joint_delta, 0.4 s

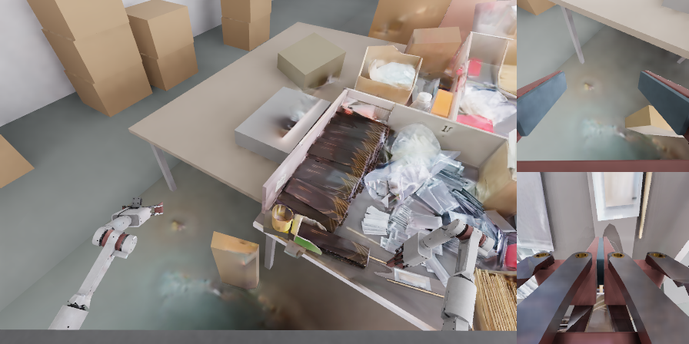R joints 110 -85 -52 -69 1 90 76, 470 -504 34, 6 14 -99, -92 40 0, 0. L joints -81 -88 101 -103 14 46 -19, 648 411 159, 75 3 -66, 3 -100 0, 78. Torso joints 644. Base. Camera 115 -2 955, 66 0 -75, 0 -100 0

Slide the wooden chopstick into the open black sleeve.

R506484489499488497517500 B500500500
